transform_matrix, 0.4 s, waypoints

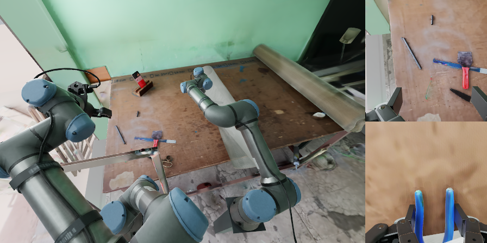R 864 -219 15, -3 -17 -99, 99 -17 0, 52. L 377 369 411, 48 -1 -88, 2 -100 2, 88. Camera -110 4 923, 64 -2 -77, -7 -100 -3
right matrix: 0.163 0.986 -0.030 0.864 0.972 -0.166 -0.167 -0.219 -0.170 -0.002 -0.985 0.015; gripper: 0.052
left matrix: 0.876 0.021 0.483 0.377 0.027 -1.000 -0.006 0.369 0.482 0.018 -0.876 0.411; gripper: 0.088

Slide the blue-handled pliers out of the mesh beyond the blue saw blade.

right matrix: 0.163 0.986 -0.030 0.858 0.972 -0.166 -0.167 -0.208 -0.170 -0.002 -0.985 0.027; gripper: 0.012
